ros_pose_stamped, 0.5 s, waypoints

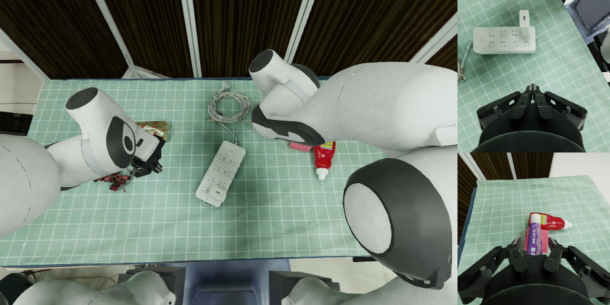R 544 -235 123, -4 -57 -82, -100 6 1, 64. L 367 240 120, -11 -23 -97, -91 41 0, 1. Camera 124 24 852, 38 -1 -92, 4 -100 2
right_pose: {position: {x: 0.5440, y: -0.2352, z: 0.1234}, orientation: {x: 0.654, y: -0.694, z: 0.203, w: 0.222}}
right_gripper: {position: 0.0639}
left_pose: {position: {x: 0.3669, y: 0.2404, z: 0.1197}, orientation: {x: 0.537, y: -0.834, z: 0.069, w: 0.108}}
left_gripper: {position: 0.0014}

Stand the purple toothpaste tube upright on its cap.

right_pose: {position: {x: 0.5432, y: -0.2567, z: 0.0930}, orientation: {x: 0.653, y: -0.694, z: 0.204, w: 0.222}}
right_gripper: {position: 0.0640}
left_pose: {position: {x: 0.3669, y: 0.2406, z: 0.1196}, orientation: {x: 0.537, y: -0.834, z: 0.069, w: 0.109}}
left_gripper: {position: 0.0000}
